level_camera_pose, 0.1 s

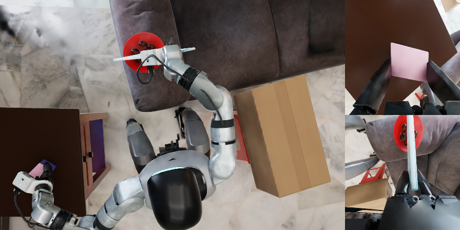R 30 1019 190, -7 97 22, -16 -23 96, 8. L -409 1074 -219, -33 87 37, 55 -15 83, 59. Camera 1898, 5 100 -2, 100 -5 0
R507755298493597522484477596008 L398769195467587537555485583059

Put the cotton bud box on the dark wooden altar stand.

R508755294494599512483487598000 L391771187467589531548488587057
